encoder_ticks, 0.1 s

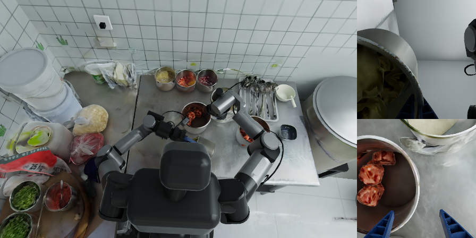R joints -71 -56 51 -85 -71 84 -26, 498 -194 208, 25 7 -97, -32 -94 -15, 55. L joints -43 33 -38 -88 126 65 83, 291 -97 270, -29 -95 -15, -6 -14 99, 5. Camera -102 -18 1311, 46 2 -89, 5 -100 0
1235,1413,2623,1080,1240,2998,1747,55,1558,2423,1614,1045,3477,2783,2993,5

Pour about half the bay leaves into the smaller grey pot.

1235,1413,2623,1080,1240,2998,1747,55,1584,2403,1635,1090,3516,2822,3046,0
